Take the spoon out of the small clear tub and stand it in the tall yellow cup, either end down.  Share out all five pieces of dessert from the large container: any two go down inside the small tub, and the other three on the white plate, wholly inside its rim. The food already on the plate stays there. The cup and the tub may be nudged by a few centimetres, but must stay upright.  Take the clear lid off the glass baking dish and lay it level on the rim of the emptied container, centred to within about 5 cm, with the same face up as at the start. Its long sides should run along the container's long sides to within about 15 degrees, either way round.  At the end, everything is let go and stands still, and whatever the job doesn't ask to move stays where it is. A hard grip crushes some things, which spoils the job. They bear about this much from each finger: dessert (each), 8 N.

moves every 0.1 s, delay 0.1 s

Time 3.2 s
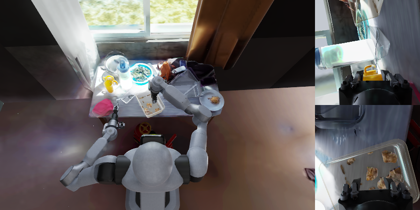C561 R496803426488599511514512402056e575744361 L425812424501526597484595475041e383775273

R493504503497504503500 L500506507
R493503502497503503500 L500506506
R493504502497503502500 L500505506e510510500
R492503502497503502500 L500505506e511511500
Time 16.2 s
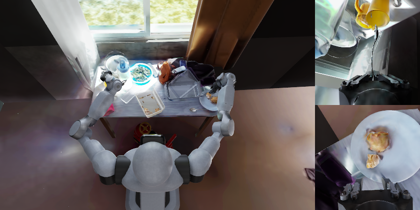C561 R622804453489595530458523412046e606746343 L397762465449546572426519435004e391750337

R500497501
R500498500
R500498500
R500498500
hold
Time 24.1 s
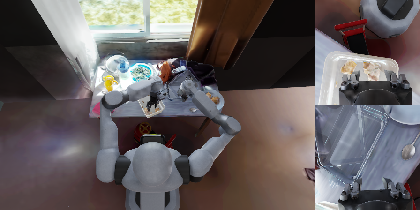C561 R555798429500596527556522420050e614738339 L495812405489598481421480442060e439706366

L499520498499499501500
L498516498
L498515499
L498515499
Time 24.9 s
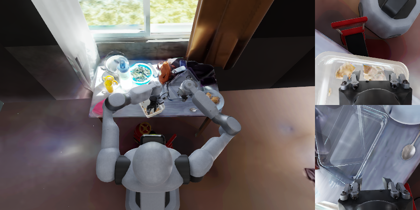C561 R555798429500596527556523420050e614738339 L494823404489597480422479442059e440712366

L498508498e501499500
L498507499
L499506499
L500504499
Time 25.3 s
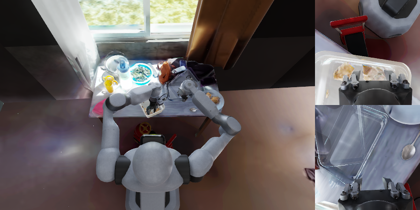C561 R555798429500596527556523420050e614738339 L494825404489597480422479441059e441713366

hold
L500500500500500500485
L499500500500500500485
L499500500500500500489
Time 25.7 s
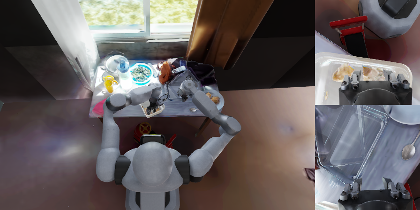C561 R555798429500596527556523420050e614738339 L494826404488597480422479441047e441713366

hold
hold
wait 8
L500500500500500500505
L500500500500500500505
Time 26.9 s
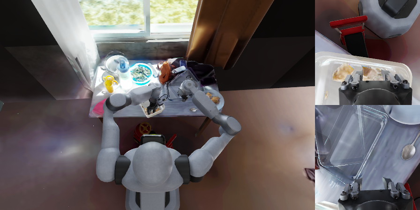C561 R555798429500596527556523420050e614738339 L494826404488597480422479441046e441713366

hold
hold
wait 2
L501500500500500500493
L501500500500500500493
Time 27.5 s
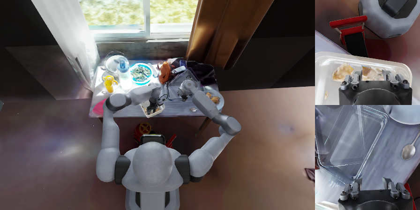C561 R555798429500596527556523420050e614738339 L494826404488597480422479441047e441713366

L500500500500500500495
hold
hold
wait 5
L502486503
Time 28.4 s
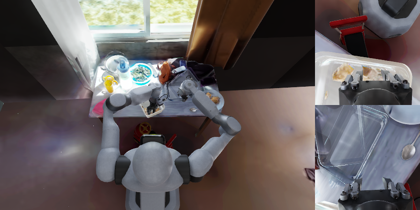C561 R555798429500596527556523420050e614738339 L494826404488597480422479441044e441712366

L503471506
L503475506
L502474504
L501469501
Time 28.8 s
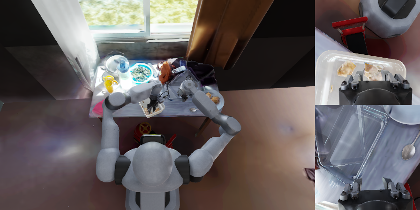C561 R555798429500596527556523420050e614738339 L494815405488597480422478442044e441709366

L500500500
L500500500
L497501495
L501492501
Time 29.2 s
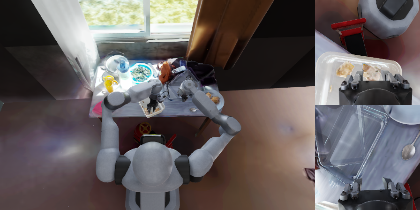C561 R555798429500596527556523420050e614738339 L494814405488597480421479442044e440707366

L500497501
hold
hold
L497508501501501502513
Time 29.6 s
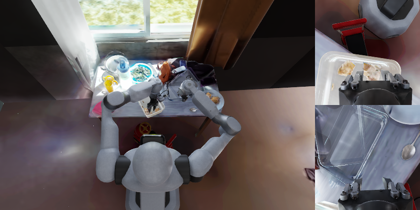C561 R555798429500596527556523420050e614738339 L495813405488597480421479442044e440707366

L495516501503502504513
L496520498502501503509
L499518495
L498515497
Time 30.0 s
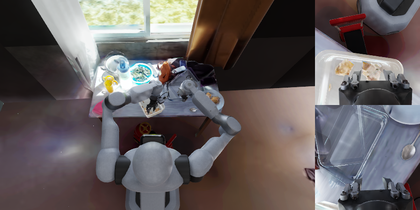C561 R555798429500596527556523420050e614738339 L493820405485597483422478442055e441708366

L499509498
L500507499
L500507499
L499508498
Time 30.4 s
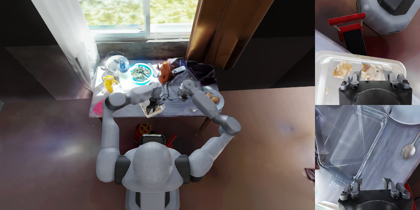C561 R555798429500596527556523420050e614738339 L492823404485597483422478442055e441710366

L499508499
L499508499
L499508498
L500505499
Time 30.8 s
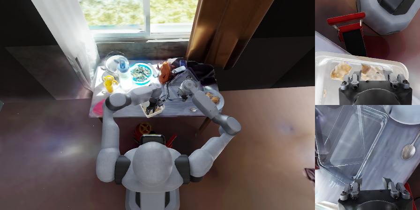C561 R555798429500596527556523420050e614738339 L492825404485597483422478442055e441711366

L500502500
L500501501501500500487
L500501500501500500487
L500501499500501500490
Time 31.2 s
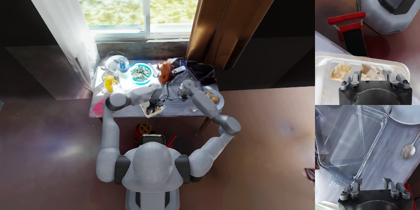C561 R555798429500596527556523420050e614738339 L492826403485597483422478442046e441712366

hold
hold
hold
L500500501500500501507
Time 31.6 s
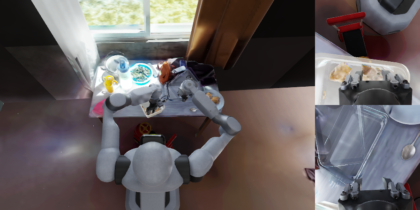C561 R555798429500596527556523420050e614738339 L492826403485597483421478442046e441712366

hold
hold
hold
hold
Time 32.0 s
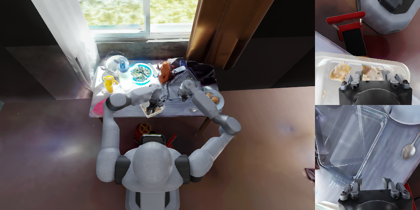C561 R555798429500596527556523420050e614738339 L492826404484597483422477442046e441710366

hold
L502485502
L504471504
L506474506
L505474504
L502469500
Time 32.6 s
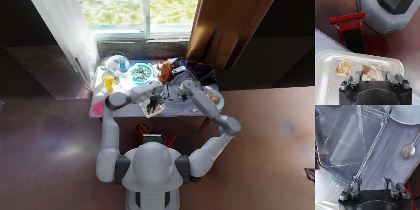C561 R555798429500596527556523420050e614738339 L493818405484597483422476442046e441706366

L503460503
L502474503
L493479507501498499500
L484476510501496500500
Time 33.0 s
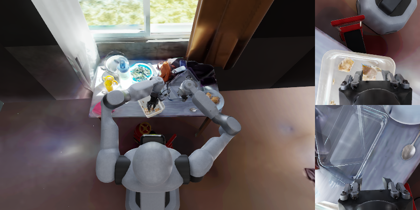C561 R555798429500596527556523420050e614738339 L493807405484597483422477442046e440701365

L486478511502496501500
R488502497499495498500 L484488514502495501500e497488497
R475504493497489496500 L476497516502494502500e496492498
R467504492496486494500 L468497522503492503500
